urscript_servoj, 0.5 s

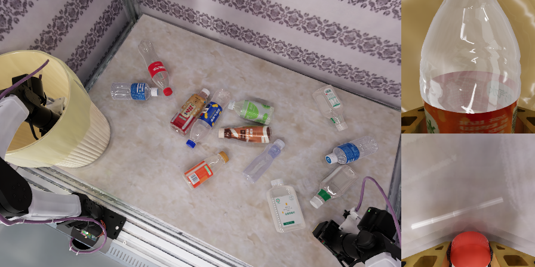R joints -16 91 48 -47 -1 3, 235 -373 13, 1 1 -100, -34 -94 -1, 28. L joints 44 93 61 -59 5 3, 202 483 58, 5 -6 -100, 67 -74 8, 54. Camera 161 6 773, 28 13 -95, 41 -91 0
servoj([-0.2865, 1.5829, 0.8356, -0.8170, -0.0215, 0.0481]) # right
rq_move(177) # right
servoj([0.7607, 1.6229, 1.0660, -1.0273, 0.0930, 0.0439]) # left
rq_move(107) # left

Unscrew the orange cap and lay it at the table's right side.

servoj([-0.2859, 1.5832, 0.8314, -0.8171, -0.0132, 0.0500]) # right
rq_move(255) # right
servoj([0.7635, 1.6342, 1.0531, -1.0669, 0.0528, 0.0267]) # left
rq_move(218) # left
